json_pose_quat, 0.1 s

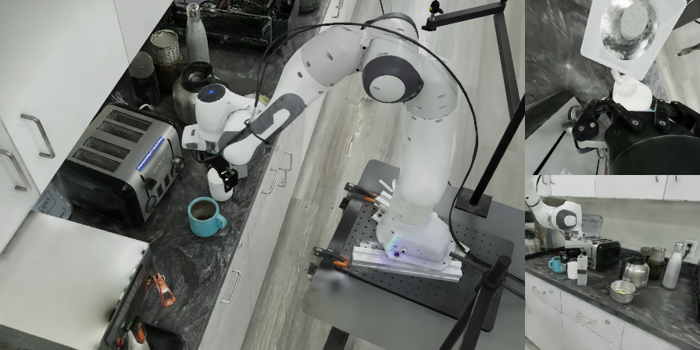R 520 128 57, 0 0 -100, -92 38 0, 73. Camera -20 952 1315, 27 -56 -78, -90 -44 0
{"arm": {"position": [0.520, 0.128, 0.057], "rotation": [0.001, -0.556, 0.831, -0.001], "gripper": 0.073}}

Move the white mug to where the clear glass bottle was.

{"arm": {"position": [0.517, 0.137, 0.125], "rotation": [0.000, -0.558, 0.830, 0.000], "gripper": 0.032}}
